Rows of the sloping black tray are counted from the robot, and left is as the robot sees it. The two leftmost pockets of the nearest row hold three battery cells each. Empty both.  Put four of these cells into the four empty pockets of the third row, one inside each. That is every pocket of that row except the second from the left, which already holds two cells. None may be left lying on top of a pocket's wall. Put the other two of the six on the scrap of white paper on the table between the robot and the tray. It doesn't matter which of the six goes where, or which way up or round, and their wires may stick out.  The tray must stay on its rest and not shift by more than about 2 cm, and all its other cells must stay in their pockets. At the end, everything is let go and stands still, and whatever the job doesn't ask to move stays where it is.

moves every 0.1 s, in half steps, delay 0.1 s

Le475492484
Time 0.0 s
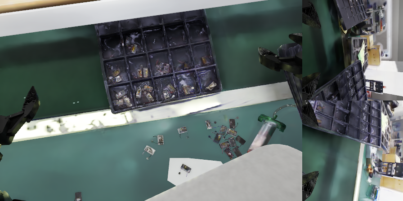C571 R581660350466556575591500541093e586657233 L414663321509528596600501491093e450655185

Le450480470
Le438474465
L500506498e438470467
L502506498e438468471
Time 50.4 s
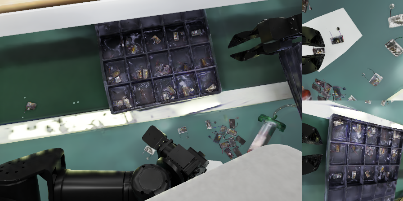C571 R560680352448584517475466591020e630617263 L539713268534594502562476575015e438640247

L493484508500494500505
L485466515500490502500
L491470511
L499486508
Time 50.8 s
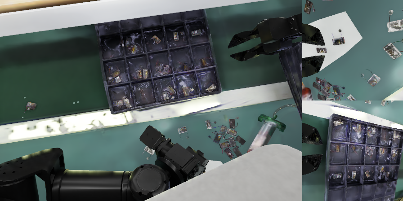C571 R560680352448584517475466591020e630617263 L538710268534594502559477577021e438640247

hold
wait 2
L479482519500490502500
L455464535500480504500
L444460548500478504500
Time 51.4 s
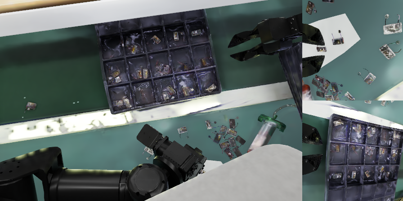C571 R560680352448584517475466591020e630617263 L535708270533594503555478580021e436639247

L447468546500478504500
L445474546500478504500
L445476544500480504500
L443480546500478504500
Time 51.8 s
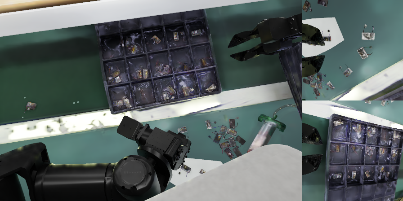C571 R560680352448584517475466591020e630617263 L524702279529595508543480588021e431636247

L440482548498478504500
L462488531498486504500
L459490535500484504500
L451494539500480504500
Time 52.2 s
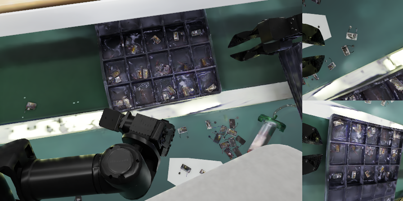C571 R560680352448584517475466591020e630617263 L514699287525596510532482593021e427633247

L438492550500478504500
L458494533500486504500
L455494535500484504500
L449496538498480504500
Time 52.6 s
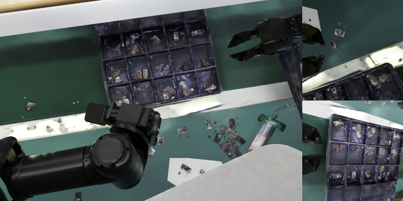C571 R560680352448584517475466591020e630617263 L505697294521597512521483596021e424631247

L436496550500476504500e483478507
L457496535500484504500e487480509
L457496537500486504500
L449500540500482504500
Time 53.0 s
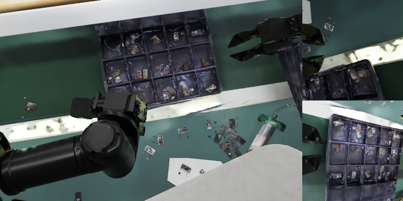C571 R560680352448584517475466591020e630617263 L496697301517598513509485598021e422628248

L438500550500476504500
L460500531500486504500
L462502531500486504500
L455506535498482504500
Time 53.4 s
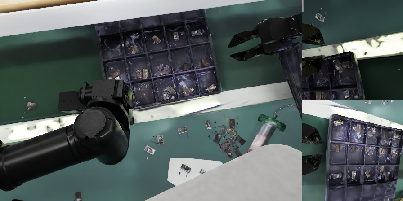C571 R560680352448584517475466591020e630617263 L486697308513598515498485599021e421627248

L453506537498482504500
L464504533500486502500
L470506526500488502500
L474508522500490502500
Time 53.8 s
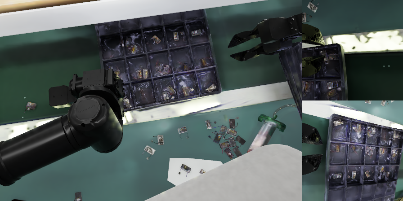C571 R560680352448584517475466591020e630617263 L478698314509598515488486598021e421626249

L481508519500492502500
L489504513
L498508506
L500512506
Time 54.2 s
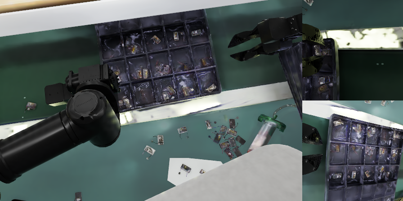C571 R560680352448584517475466591020e630617263 L475699317507599515484486598021e421627249

L500516504
L500516504
L500516504
L500512502
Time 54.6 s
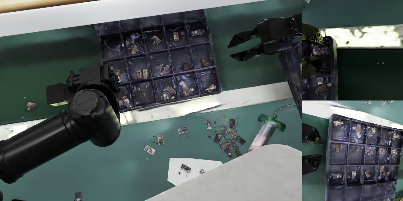C571 R560680352448584517475466591020e630617263 L475702318507599515484486598021e422627249

L500508500
hold
hold
hold
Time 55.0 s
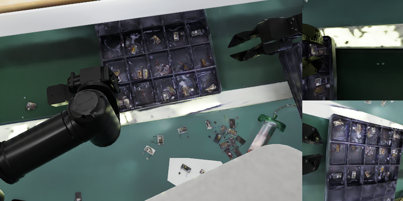C571 R560680352448584517475466591020e630617263 L474703318507599515484486598021e422628249

hold
L504502502
L506502504
L504506504
L500510504
L498510502
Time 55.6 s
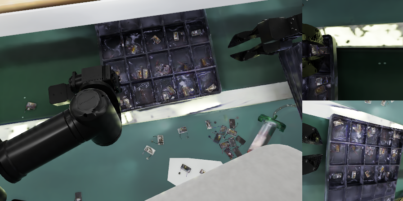C571 R560680352448584517475466591020e630617263 L475704319507599515484486598021e423628249

L500510500
L500508502
L500506502
L500504502
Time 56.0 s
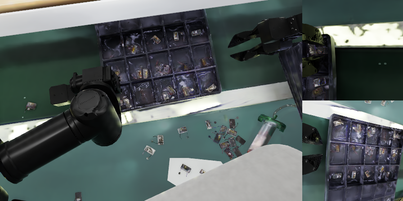C571 R560680352448584517475466591020e630617263 L475706319507599515484486598021e424629249

L500504500
hold
L500500500
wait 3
L500500500500500500488
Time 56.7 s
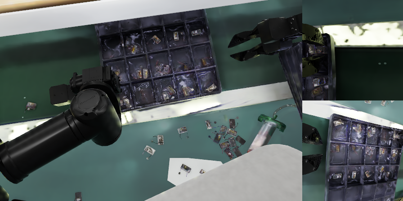C571 R560680352448584517475466591020e630617263 L475706319507599515484486598021e424629249

L500500500500500500488
L500500500500500500491
L500502498500500500495
L500502498500500500495
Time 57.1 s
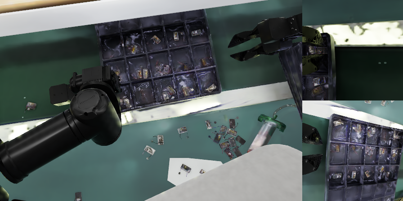C571 R560680352448584517475466591020e630617263 L475706320507599516483486598015e424629249

L500500498500500500495
L502498500500500500505
L502494502
L504470498
L506446494
L504456502
L500482506
hold
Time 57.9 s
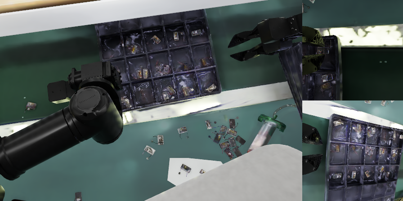C571 R560680352448584517475466591020e630617263 L476699319507599515484486598015e423626251

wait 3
L494480524506508504500
L493460544511518509500
L489456565515522509500
L487466569515522509500
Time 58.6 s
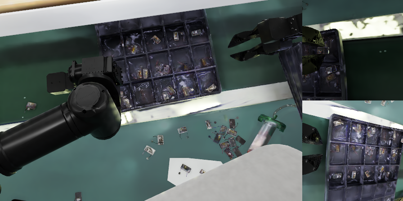C571 R560680352448584517475466591020e630617263 L476695324506598520493481598015e422624253

L486476561511516509500
L485480563513516509500
L487480571515520509500
L489482567513518509500
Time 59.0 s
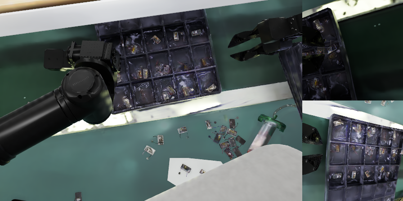C571 R560680352448584517475466591020e630617263 L474690335503596527505473596015e422620255

L487486569513518509500
L489490573513520509500
L488494561511516509500
L490498561511516509500
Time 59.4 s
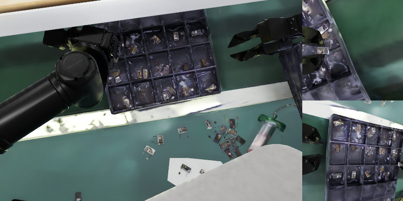C571 R560680352448584517475466591020e630617263 L471688350502593536523464591015e423616259

L491504566511518509500
L491502545508510505500
L492512529506506502500
L496524526506508502500
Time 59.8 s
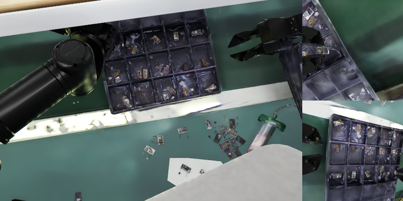C571 R560680352448584517475466591020e630617263 L470688361501591542533460585015e426614262

L497520518504504502500
L497520508
L502522506
L502518504
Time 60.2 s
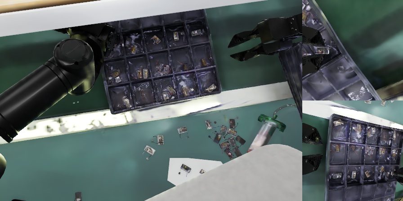C571 R560680352448584517475466591020e630617263 L469692364502590544535458584015e427615262

L502508502500502500514
L502502502500502500505
L503480492
L505460484498504502500
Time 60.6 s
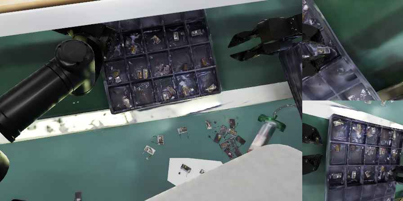C571 R560680352448584517475466591020e630617263 L469694364502590544536459584021e428615262

L507466492
L502484502e498506496
Le500512494
hold
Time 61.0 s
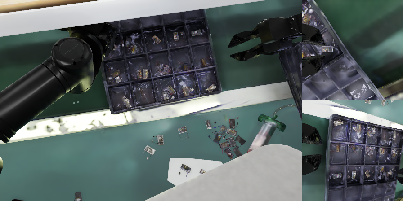C571 R560680352448584517475466591020e630617263 L469689362501590543538460583020e426614262

hold
hold
L510496471498514504500
L518492443493526508500
L509494455495520508500
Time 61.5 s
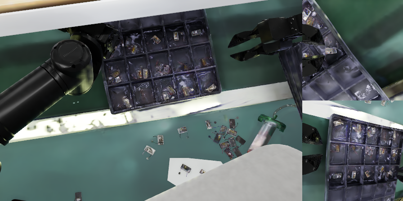C571 R560680352448584517475466591020e630617263 L471689358503591541544462581020e424615261

L509498457497520508500
L514506441493528510500
L509506453493522508500
L507506454495520508500
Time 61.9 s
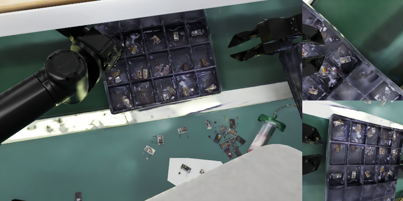C571 R560680352448584517475466591020e630617263 L474689349505593538557467575020e420613258

L512510441495528510500e481506481
L511510453495522508500e487508483
L511514453494520506500
L514514443493526510500
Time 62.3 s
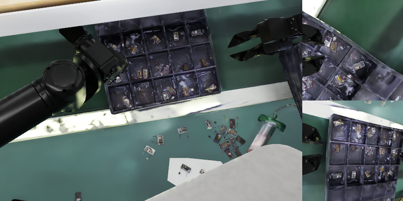C571 R560680352448584517475466591020e630617263 L477691338505594533571473565020e416613255

L509514455495520508500
L511518457495522508500
L509520455495524508500
L509518457495520508500
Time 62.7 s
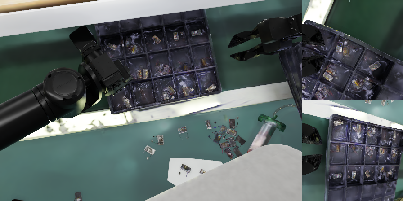C571 R560680352448584517475466591020e630617263 L479694329505596528582480553020e415613253

L504520468496516506500
L506520474496516506500
L503520480498514504500
L503516486498510504500
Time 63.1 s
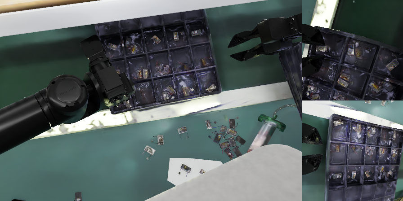C571 R560680352448584517475466591020e630617263 L481698322505597525589485543020e414613253

L501510492
L498510500
L496512504
L498516504
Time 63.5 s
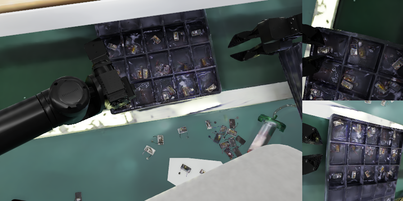C571 R560680352448584517475466591020e630617263 L481700321504597524590486540020e415613253

L500518504
L500518502
L498512502
L500506500
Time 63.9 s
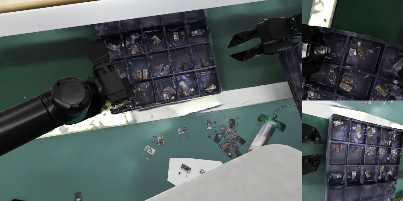C571 R560680352448584517475466591020e630617263 L481703321504597524590486540020e416614254

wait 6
L500502500
L500504498
L500506498
L500508500
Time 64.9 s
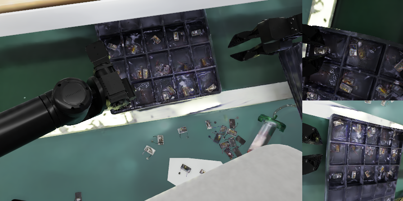C571 R560680352448584517475466591020e630617263 L481704321504597524591486540020e416615254

L500510502
L498510502
L498508500
L500506500
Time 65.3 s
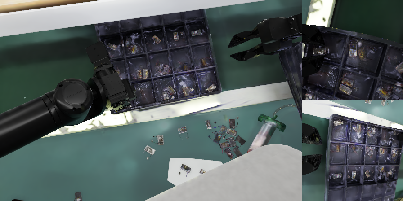C571 R560680352448584517475466591020e630617263 L481705321504597524590486540020e416615254

L500506500
L500508500
L500500500
L500500500
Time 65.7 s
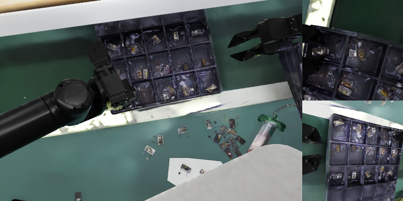C571 R560680352448584517475466591020e630617263 L481706322504597524591486540020e417615254

L500500498
L500498498
L498496498
L498494498
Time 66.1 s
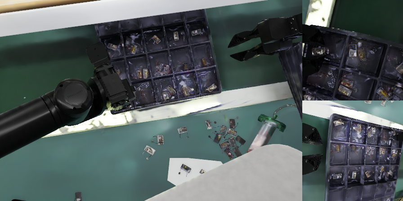C571 R560680352448584517475466591020e630617263 L481706322504597524590486540020e417615254

L500496498
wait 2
L498500500
L498500500500500500490
L498500500500500500490
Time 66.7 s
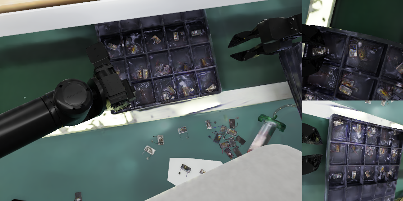C571 R560680352448584517475466591020e630617263 L481706321504597524591486540019e416615254

L498496500500500500492
L498494500500500500494
L496470496500500500494
L496444494500500500494
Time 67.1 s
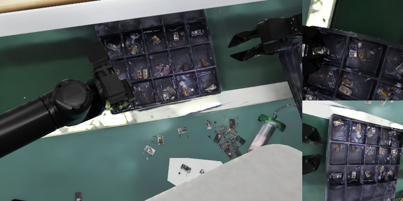C571 R560680352448584517475466591020e630617263 L480705321504597524591486540017e416615253

L498456500502500500504
L500482504
hold
hold
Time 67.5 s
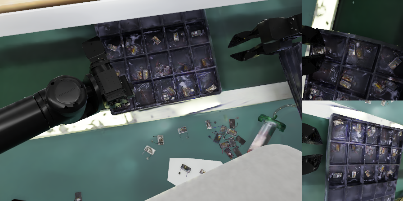C571 R560680352448584517475466591020e630617263 L480698320504597524591486540017e414613253

hold
L521494481498502498500
L543488463496504494500
L560490450495504492500
L562492450495504492500
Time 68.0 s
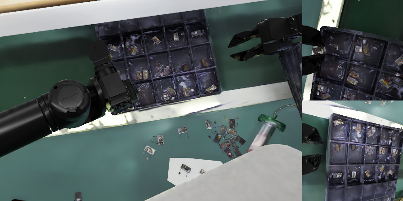C571 R560680352448584517475466591020e630617263 L485697316506597522591485539017e414613252

L557494456497504492500
L557496456497506492500
L559498454497506492500
L564498450497506492500
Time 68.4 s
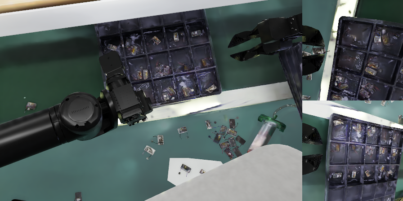C571 R560680352448584517475466591020e630617263 L495696307512597520591481538016e415616252

L540500469496504496500
L540502467496504496500
L549502461496502494500
L564504448497504492500
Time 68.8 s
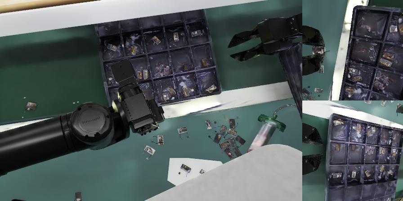C571 R560680352448584517475466591020e630617263 L504696300516597517591479536016e418619253

L540504467496504496500
L541504465496504496500e513502511
L549506461496504494500e519506511
L564506448497508492500
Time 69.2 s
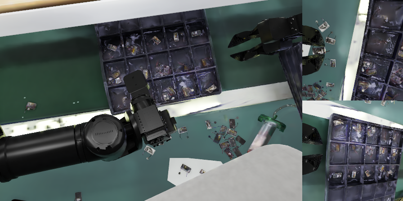C571 R560680352448584517475466591020e630617263 L513697293519597515591476535016e421622254

L540504467496504494500
L540506467496504494500
L551510464496504494500
L564512450497506492500
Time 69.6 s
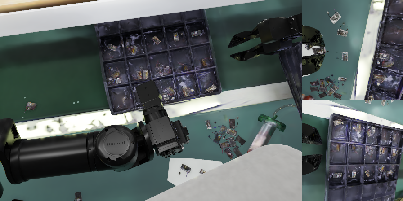C571 R560680352448584517475466591020e630617263 L521698287523596513591474534016e424624254

L540506467496504494500
L538508467496502494500
L551512464496502494500
L562516450497506492500e538520507
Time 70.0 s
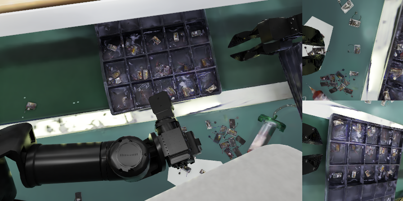C571 R560680352448584517475466591020e630617263 L531700279528595510590470532016e430628254

L562520450497506492500e538520503
L557524454496504494500
L547522461496504494500
L545526463496504494500
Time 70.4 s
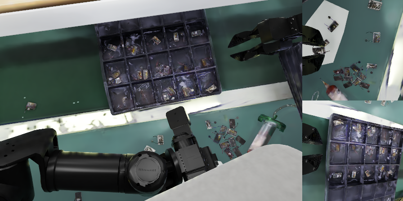C571 R560680352448584517475466591020e630617263 L543703270533594507589466530016e437633254

L545528465496504494500
L532520472496502496500
L524522480496502498500
L523524484498502496500
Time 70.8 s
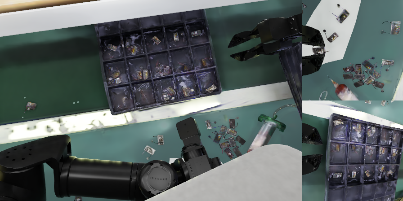C571 R560680352448584517475466591020e630617263 L550708264537593504589464529016e442636253

L521520483
L513520489
L508520495
L504518496e503514486
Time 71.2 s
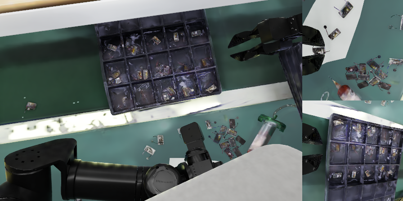C571 R560680352448584517475466591020e630617263 L553712262538592503588463528016e444638252

L504508498498502498514e501512486
L502502500
L500486504
L502472502500498500495
